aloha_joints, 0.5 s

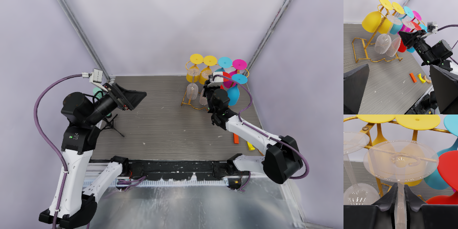R joints 29 74 46 30 28 -4, 403 -166 293, 100 4 3, 4 -100 4, 9. L joints -11 45 69 -22 30 -36, 220 156 445, 75 -66 2, -55 -60 58, 87. Camera -112 13 855, 49 2 -87, 0 -100 -3
[-0.198, 0.778, 1.196, -0.383, 0.522, -0.633, 1.00, 0.514, 1.295, 0.810, 0.524, 0.481, -0.062, 0.10]

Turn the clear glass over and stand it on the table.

[-0.305, 0.687, 1.057, -0.268, 0.188, -1.000, 1.00, 0.674, 1.171, 0.903, 0.242, 0.503, 0.385, 0.00]
